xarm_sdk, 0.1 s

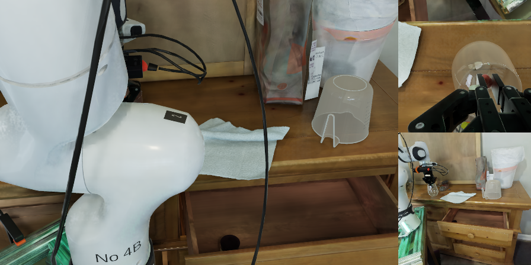R 184 291 90, -2 0 -100, -81 59 1, 14. Camera -187 -390 604, 54 60 -58, 74 -67 0
arm.set_servo_cartesian([184.0, 291.3, 90.2, 179.2, -0.7, -125.8])
arm.set_gripper_position(136)

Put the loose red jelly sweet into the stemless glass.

arm.set_servo_cartesian([185.1, 288.3, 89.2, 180.1, -0.1, -126.3])
arm.set_gripper_position(271)
